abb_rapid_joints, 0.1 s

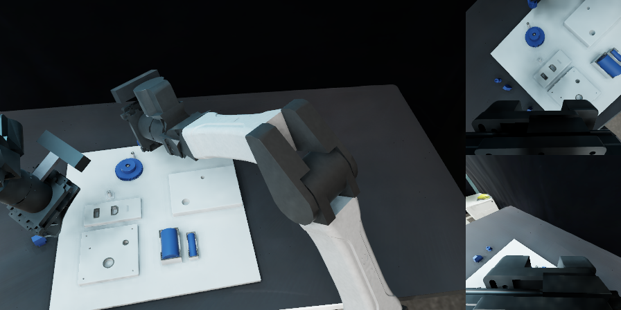R joints 37 128 93 6 2 1, 493 111 83, 72 49 -48, 56 -83 0, 12. L joints 7 87 58 -46 13 48, 288 279 80, 30 -18 -94, -68 -73 -7, 25. Camera -115 0 707, 64 -10 -76, -15 -99 0
T_ROB_R: MoveAbsJ [36.6,128.4,93.1,6.4,2.0,1.2], vmax, fine, tool0;
T_ROB_R: g_MoveTo 12.5;
T_ROB_L: MoveAbsJ [6.8,86.7,58.4,-45.6,12.6,48.4], vmax, fine, tool0;
T_ROB_L: g_MoveTo 25.2;

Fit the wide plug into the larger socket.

T_ROB_R: MoveAbsJ [37.8,132.6,98.9,5.1,0.4,0.2], vmax, fine, tool0;
T_ROB_R: g_MoveTo 0.0;
T_ROB_L: MoveAbsJ [18.4,90.6,61.8,-50.9,22.1,80.7], vmax, fine, tool0;
T_ROB_L: g_MoveTo 25.5;
